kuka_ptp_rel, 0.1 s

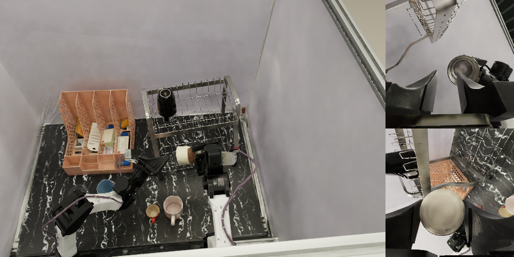R joints 1 61 83 -55 -4 82, 295 -248 368, 84 9 -54, -52 -17 -84, 69. L joints -50 110 57 79 -5 -75, 315 -122 315, 63 -64 44, -46 15 87, 33. Camera -320 -183 1419, 57 -5 -82, -8 -100 0

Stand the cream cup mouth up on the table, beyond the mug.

R: PTP_REL {A1 -0.08, A2 -0.70, A3 -1.16, A4 0.36, A5 -0.64, A6 0.80}
R: GRIP(28.0)
L: PTP_REL {A1 -0.17, A2 0.21, A3 0.16, A4 0.20, A5 -0.34, A6 -0.08}
L: GRIP(34.4)
